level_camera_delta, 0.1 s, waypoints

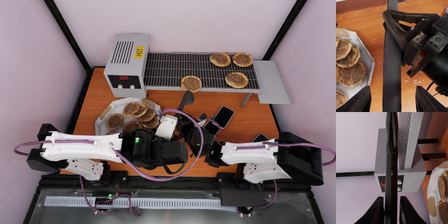R 33 624 378, -41 3 91, -3 100 -5, 14. L -5 596 265, 28 67 69, 94 -3 -35, 44. Camera 851, -1 85 52, 100 2 0

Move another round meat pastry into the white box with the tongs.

R500501500500500501486 L498510501499501504499
